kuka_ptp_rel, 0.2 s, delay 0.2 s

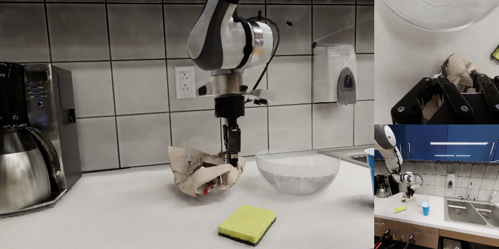R joints 15 25 -3 -113 2 136 -69, 595 127 85, -2 -2 -100, -98 21 2, 38. Camera 13 335 247, 98 -16 -10, -17 -98 -5

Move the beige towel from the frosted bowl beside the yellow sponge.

PTP_REL {A1 -0.25, A2 0.44, A3 0.07, A4 -0.27, A5 0.02, A6 0.71, A7 -0.20}
GRIP(0.5)
